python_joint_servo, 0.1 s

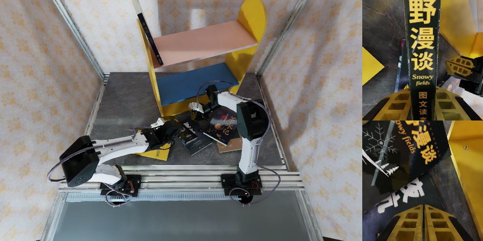R joints 17 118 81 -45 -46 -80, 346 -73 56, -14 71 -69, 99 17 -2, 0. L joints -53 83 45 -11 -18 -99, 247 26 99, 60 -35 -72, 53 -51 68, 13. Camera -112 1 854, 48 0 -87, -1 -100 0
right.servo_j([0.290, 2.062, 1.406, -0.793, -0.803, -1.393])
right.gripper.move(0.000)
left.servo_j([-0.921, 1.445, 0.779, -0.185, -0.308, -1.722])
left.gripper.move(0.013)

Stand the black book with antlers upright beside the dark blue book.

right.servo_j([0.289, 2.058, 1.406, -0.785, -0.820, -1.395])
left.servo_j([-0.919, 1.438, 0.812, -0.221, -0.307, -1.711])
left.gripper.move(0.000)
